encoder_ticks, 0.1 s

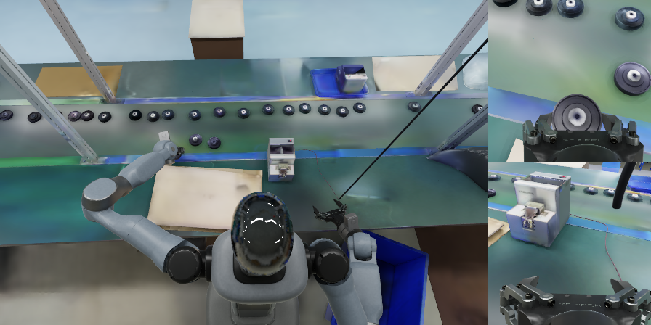R joints -118 70 70 135 26 -28 -29, 303 -335 108, 79 21 -58, 27 -96 1, 103. L joints 140 33 -86 -86 -133 22 -38, 624 397 68, 49 12 -86, 22 -98 -1, 74. Camera -126 36 1298, 48 -1 -88, -3 -100 -1
708,2844,2844,3584,2348,1730,1713,103,3640,2423,1074,1073,536,2301,1620,74

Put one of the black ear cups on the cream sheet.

708,2844,2844,3584,2348,1730,1713,103,3614,2353,1082,905,537,2248,1540,64
